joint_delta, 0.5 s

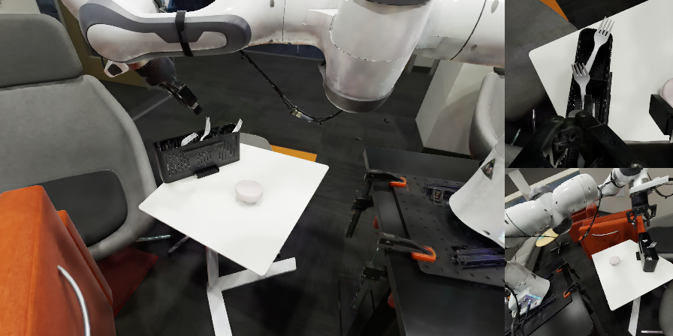R joints -6 88 74 -6 -99 67 -57, 682 -155 222, -39 -41 -83, -77 64 5, 60. Camera 409 478 536, 13 -79 -60, -98 -19 3

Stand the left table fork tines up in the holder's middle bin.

done
